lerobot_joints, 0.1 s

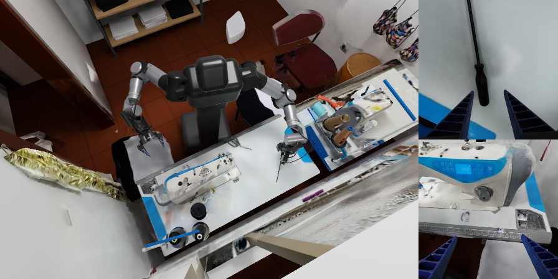R joints 54 -46 -43 -125 -111 47 -145, 238 -415 210, 75 32 -58, 37 -93 -3, 103. L joints -29 57 -15 -76 59 87 117, 369 433 48, 3 -2 -100, -55 -84 0, 51. Camera 743 -173 1588, -35 7 -93, 20 98 0
{"right_j1.pos": 54.2, "right_j2.pos": -45.8, "right_j3.pos": -43.1, "right_j4.pos": -125.3, "right_j5.pos": -111.5, "right_j6.pos": 46.8, "right_j7.pos": -145.2, "right_grip.pos": 100, "left_j1.pos": -29.0, "left_j2.pos": 57.1, "left_j3.pos": -15.5, "left_j4.pos": -75.6, "left_j5.pos": 58.7, "left_j6.pos": 86.8, "left_j7.pos": 117.1, "left_grip.pos": 49}

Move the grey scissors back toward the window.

{"right_j1.pos": 54.2, "right_j2.pos": -45.8, "right_j3.pos": -43.1, "right_j4.pos": -125.3, "right_j5.pos": -111.5, "right_j6.pos": 46.8, "right_j7.pos": -145.2, "right_grip.pos": 100, "left_j1.pos": -26.0, "left_j2.pos": 59.3, "left_j3.pos": -15.6, "left_j4.pos": -87.2, "left_j5.pos": 60.6, "left_j6.pos": 89.5, "left_j7.pos": 120.1, "left_grip.pos": 56}
